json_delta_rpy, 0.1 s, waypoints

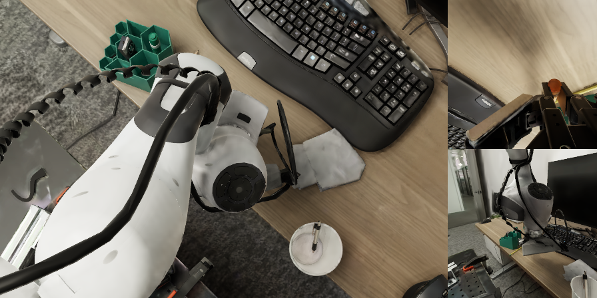R 565 71 64, 25 43 -87, -89 46 -3, 14. Camera 408 -121 1052, 13 13 -98, 71 -70 0

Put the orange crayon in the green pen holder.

{"arm": {"position": {"x": -7.1, "y": 7.0, "z": 60.0}, "rotation": {"roll": -10.0, "pitch": 2.4, "yaw": 2.2}, "grip": 0.00}}
